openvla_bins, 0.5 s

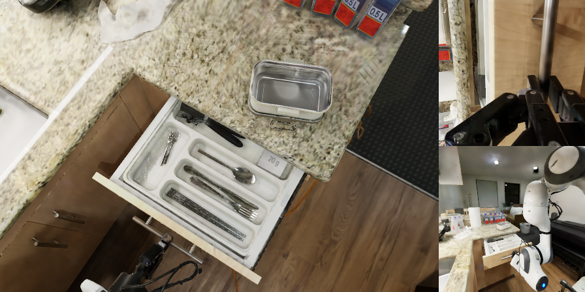R -127 231 847, 53 -64 56, -16 57 81, 12. Camera 794, 0 -32 -95

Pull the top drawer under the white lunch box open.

120 139 124 128 128 129 0
